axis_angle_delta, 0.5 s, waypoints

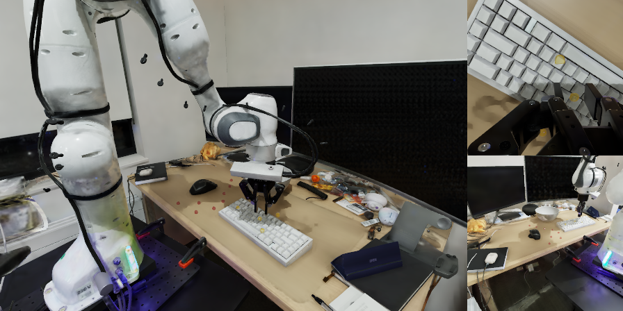R 345 -248 93, -2 0 -100, -25 97 0, 30. Camera -217 -560 503, 76 56 -34, 58 -81 -4

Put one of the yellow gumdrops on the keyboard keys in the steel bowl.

position: -2.2 -1.4 -1.3; rotation: -0.36 -0.90 0.25 0.9; gripper: 3.1
